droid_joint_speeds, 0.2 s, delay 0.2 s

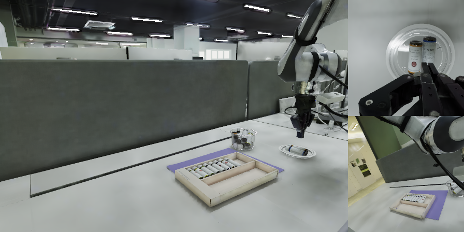R joints -21 37 -16 -110 19 145 -44, 505 -369 84, 1 0 -100, 10 100 0, 0. Camera 150 499 354, 80 -55 -22, -57 -82 -2

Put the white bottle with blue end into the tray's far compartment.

[-0.05, 0.17, 0.05, 0.09, 0.05, 0.08, -0.04, 1.00]
